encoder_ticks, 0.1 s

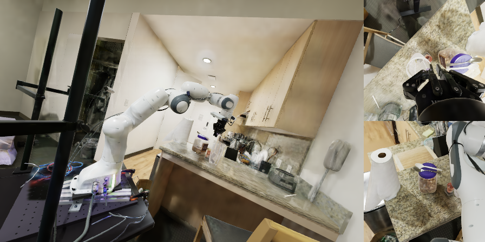R joints -34 34 30 -55 -6 88 4, 691 -151 237, 6 17 -98, 24 96 18, 15. Camera -208 -668 344, 68 73 -8, 71 -63 30
1667,2440,2384,1424,1981,3050,2091,15

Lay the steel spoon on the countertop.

1652,2421,2409,1403,2001,3051,2001,15
